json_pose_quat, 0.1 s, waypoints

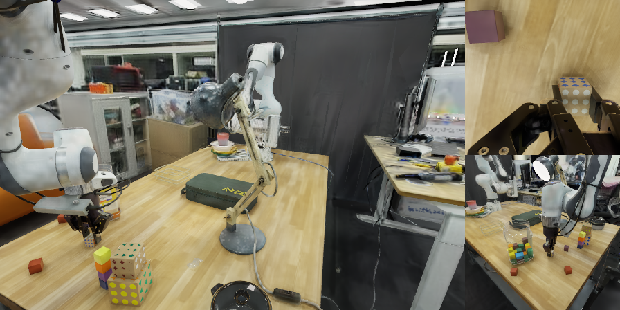R 469 177 20, 0 0 -100, -40 91 0, 30. Camera 155 -488 490, 83 46 -30, 49 -87 2
{"arm": {"position": [0.469, 0.177, 0.020], "rotation": [0.002, 0.207, -0.978, 0.001], "gripper": 0.030}}

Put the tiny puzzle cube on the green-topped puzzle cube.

{"arm": {"position": [0.468, 0.177, 0.023], "rotation": [0.003, 0.201, -0.980, 0.000], "gripper": 0.000}}
